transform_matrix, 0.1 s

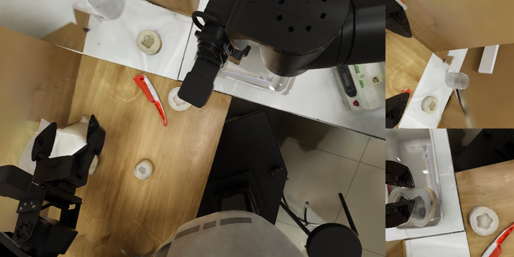R 381 -148 123, -1 0 -100, 73 68 -1, 21. L 367 221 197, 79 -13 -60, -17 -99 -1, 92. Camera 281 -103 700, -6 15 -99, -35 -93 -12
right matrix: -0.679 0.734 -0.007 0.381 0.734 0.679 0.000 -0.148 0.005 -0.005 -1.000 0.123; gripper: 0.021
left matrix: 0.594 -0.168 0.787 0.367 -0.106 -0.986 -0.130 0.221 0.798 -0.006 -0.603 0.197; gripper: 0.092

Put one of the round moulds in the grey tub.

right matrix: -0.668 0.745 0.000 0.386 0.745 0.668 -0.001 -0.151 -0.001 0.000 -1.000 0.125; gripper: 0.000
